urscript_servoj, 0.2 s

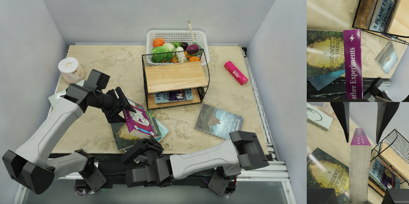R joints 43 95 66 -38 70 27, 96 27 165, 90 29 -32, 43 -69 59, 21. L joints 20 66 66 -63 23 -60, 172 113 225, 21 -53 -82, 41 -71 57, 60. Camera -158 14 939, 49 0 -87, 1 -100 1
servoj([0.7569, 1.6649, 1.1553, -0.6593, 1.2183, 0.4799]) # right
rq_move(183) # right
servoj([0.3549, 1.1525, 1.1546, -1.0950, 0.4018, -1.0416]) # left
rq_move(50) # left

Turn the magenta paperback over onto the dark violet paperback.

servoj([0.7569, 1.6649, 1.1553, -0.6595, 1.2163, 0.4791]) # right
rq_move(255) # right
servoj([0.3451, 1.1560, 1.1257, -1.0848, 0.3932, -1.0614]) # left
rq_move(51) # left
